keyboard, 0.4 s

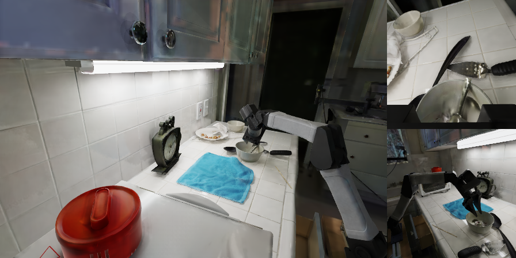R 302 396 877, 28 59 76, 84 23 -49, 28. Camera 679, 1 34 94, 100 -3 0

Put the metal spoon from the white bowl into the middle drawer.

> d1
